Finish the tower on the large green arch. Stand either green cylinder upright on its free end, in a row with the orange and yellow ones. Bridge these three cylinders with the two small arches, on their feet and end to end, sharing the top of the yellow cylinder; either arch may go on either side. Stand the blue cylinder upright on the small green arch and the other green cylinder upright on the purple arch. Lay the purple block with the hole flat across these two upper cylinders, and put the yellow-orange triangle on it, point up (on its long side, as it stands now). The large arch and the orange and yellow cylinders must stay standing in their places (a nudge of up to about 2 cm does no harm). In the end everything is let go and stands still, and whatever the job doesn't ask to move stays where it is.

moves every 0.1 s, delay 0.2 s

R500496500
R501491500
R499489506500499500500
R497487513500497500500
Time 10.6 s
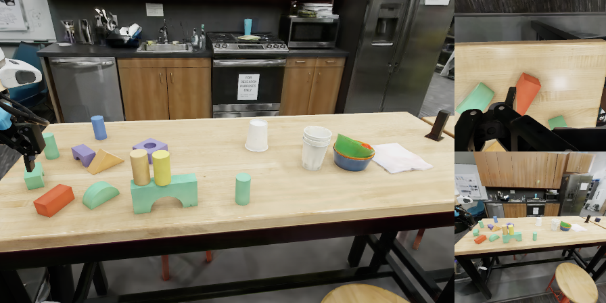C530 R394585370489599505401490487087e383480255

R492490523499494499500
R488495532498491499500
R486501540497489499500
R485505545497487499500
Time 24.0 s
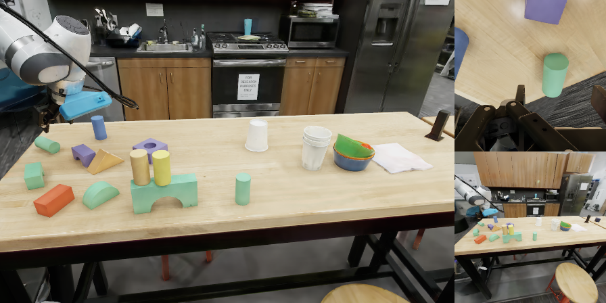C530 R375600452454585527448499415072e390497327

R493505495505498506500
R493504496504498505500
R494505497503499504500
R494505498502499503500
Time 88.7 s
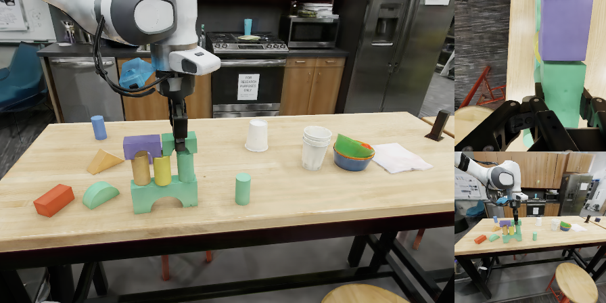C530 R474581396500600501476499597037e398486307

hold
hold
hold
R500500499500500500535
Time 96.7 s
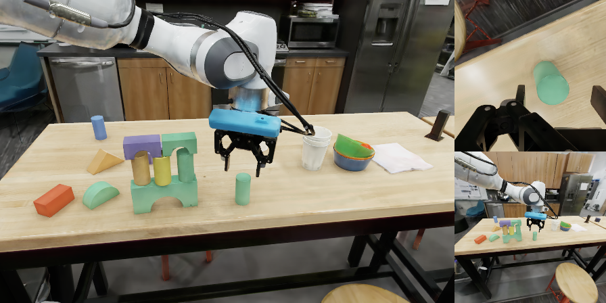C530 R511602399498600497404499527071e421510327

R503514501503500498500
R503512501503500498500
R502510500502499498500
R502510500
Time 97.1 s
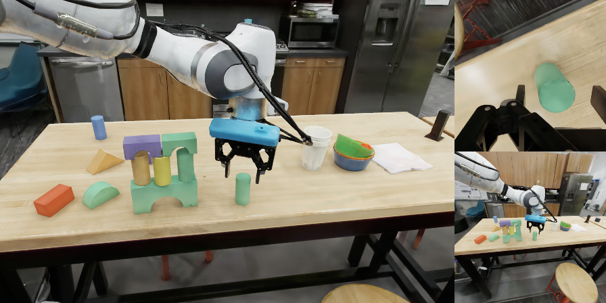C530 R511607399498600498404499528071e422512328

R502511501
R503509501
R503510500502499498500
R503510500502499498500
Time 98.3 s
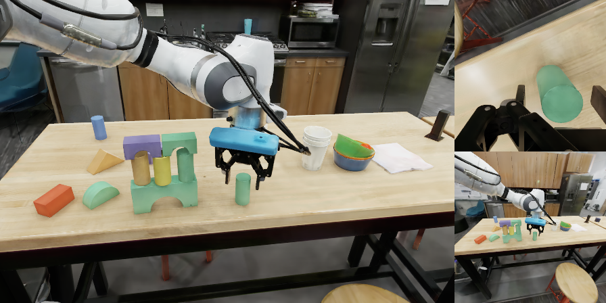C530 R512611399500600498404500527071e422513328

R498498499
R497497499
R498497499
R499498499
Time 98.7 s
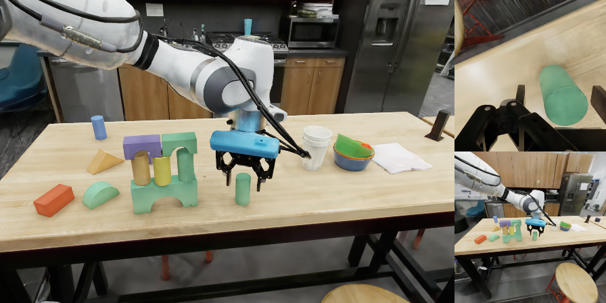C530 R512612399500600500404500527071e422513328

hold
hold
hold
hold
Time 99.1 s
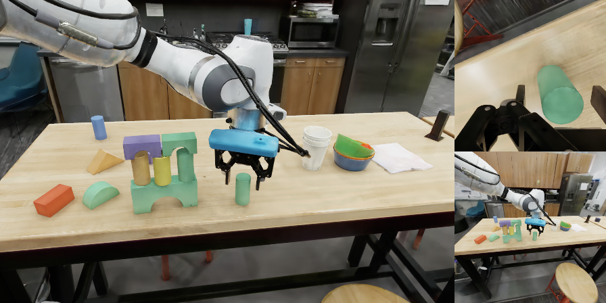C530 R512611399500600500404500527071e422512327

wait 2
R501500501499500500460
R501500501499500500460
R501500501499500500460
R501500501499500500460
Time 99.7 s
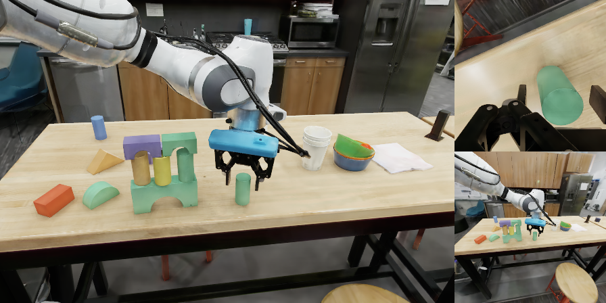C530 R512611399500600500404500527063e422512327

R501500501499500500460
R501500501499501500461
R501501500499501500463
R501501500499501500463
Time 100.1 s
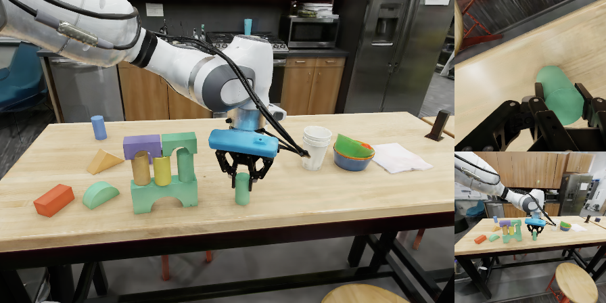C530 R512611399500600500404500527037e422512327

R501501500499501500463
hold
hold
hold
hold
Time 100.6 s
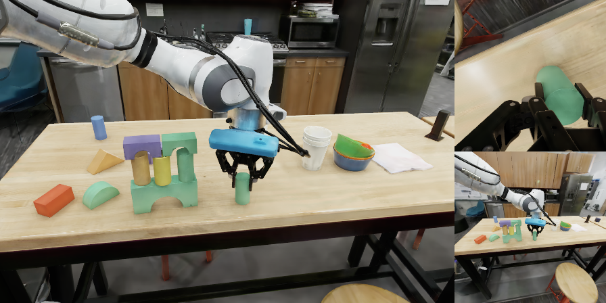C530 R512611399500600500404500527037e422512328

R502495498
R503489498
R504478493
R504469488
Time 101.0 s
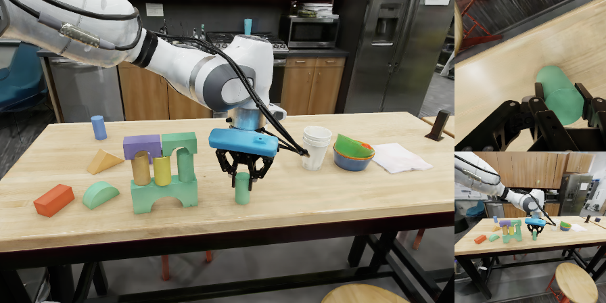C530 R512611400500600500404500527037e422512328

R501457480
R496447473
R490438469
R484434466
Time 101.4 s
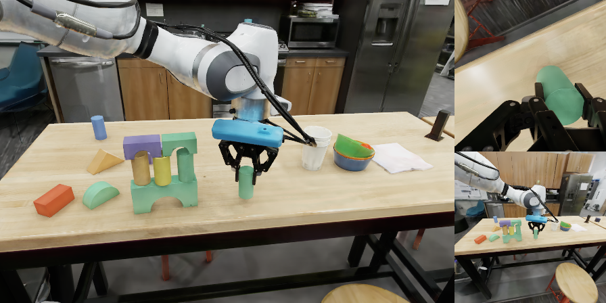C530 R514604397500600499404501528037e421510326

R476434465
R470436465
R463440468
R457443470
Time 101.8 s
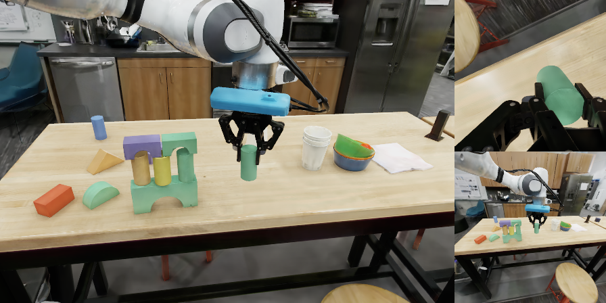C530 R513585390501600499404501529037e418501319

R452449475
R449454479
R448463484
R449469487
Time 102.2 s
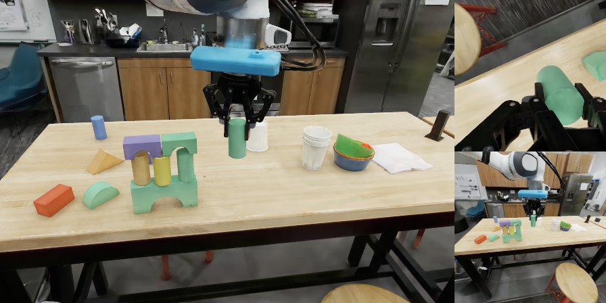C530 R504567384501600499404501528037e410492311

R449477491
R449481493
R447486497
R446489500
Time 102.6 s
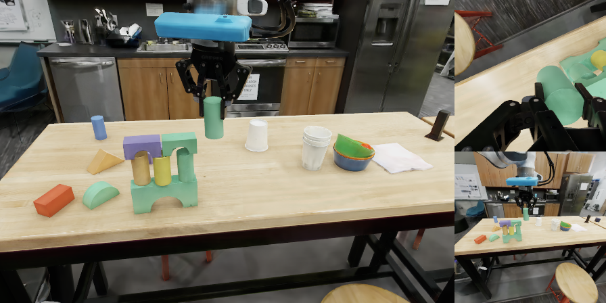C530 R492556383500600499404501528037e403486303

R446494503
R446498504
R450502504
R455505504
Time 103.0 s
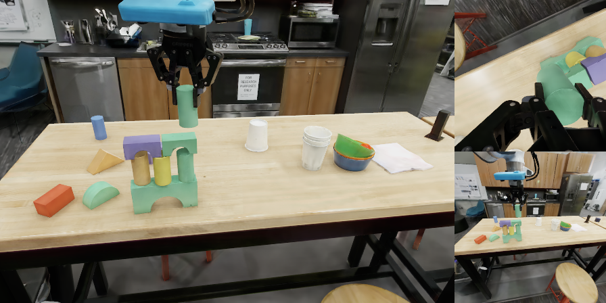C530 R479552385500600499404501528037e398483298

R461507504
R467508504
R472510504
R476510504503499499490
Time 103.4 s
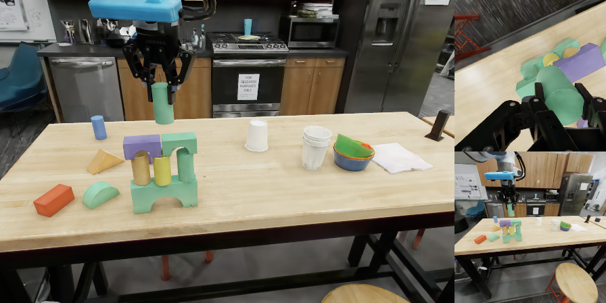C530 R468552388499600497404500528037e395481295

R483508502503499499490
R485508501503499499490
R486508501503499498490
R487507502504499498490
